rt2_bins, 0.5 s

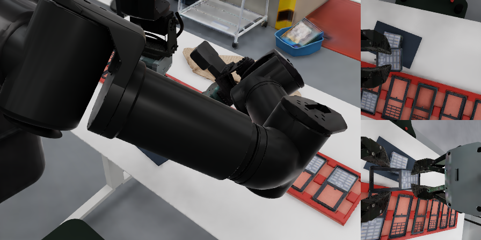R 404 -35 63, -18 68 -71, 97 26 0, 54. L 386 28 71, 0 0 -100, 96 27 0, 24. Camera -182 -559 763, 55 49 -67, 67 -75 0

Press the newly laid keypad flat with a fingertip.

0 134 115 127 106 132 91 149 124 123 149 102 134 121 62
